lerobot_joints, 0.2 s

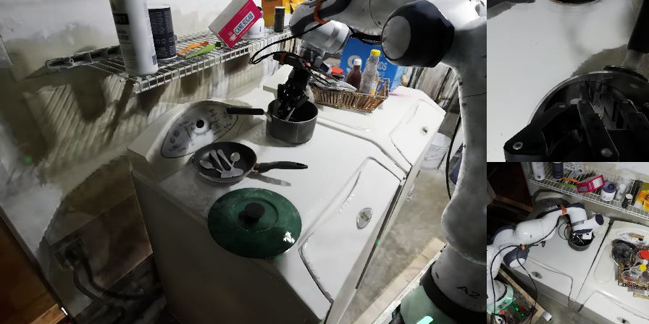R joints -15 32 -9 -82 31 100 59, 653 -131 112, -2 50 -86, 100 2 -1, 22. Camera 13 533 548, 64 -50 -58, -60 -80 2
{"j1.pos": -14.7, "j2.pos": 31.8, "j3.pos": -8.5, "j4.pos": -81.8, "j5.pos": 31.1, "j6.pos": 99.6, "j7.pos": 58.5, "grip.pos": 25}

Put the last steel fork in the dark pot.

{"j1.pos": -15.3, "j2.pos": 32.9, "j3.pos": -8.4, "j4.pos": -82.2, "j5.pos": 31.9, "j6.pos": 100.7, "j7.pos": 57.1, "grip.pos": 0}
